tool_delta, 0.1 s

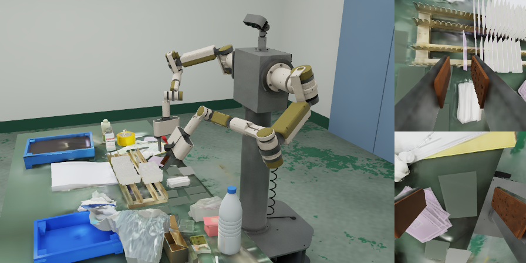R -168 828 2005, 0 100 0, 84 0 54, 84. L -145 739 1590, -56 83 0, -34 -23 91, 25. Camera 880, 0 34 94, 100 0 0

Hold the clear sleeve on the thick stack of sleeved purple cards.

R506500505499500487500 L502499499500500500499
